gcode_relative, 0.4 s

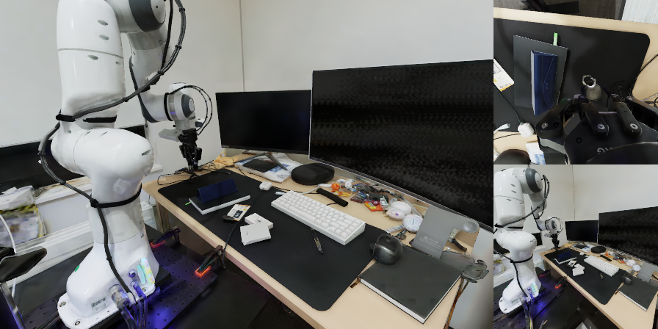R 456 247 132, 3 -1 -100, 14 99 -1, 34. Camera -225 -551 489, 76 56 -33, 58 -81 -4

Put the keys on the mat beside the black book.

G91 G1 X-3.6 Y43.5 Z-52.8 A-0.1 B0.2 C-4.3 S19.8
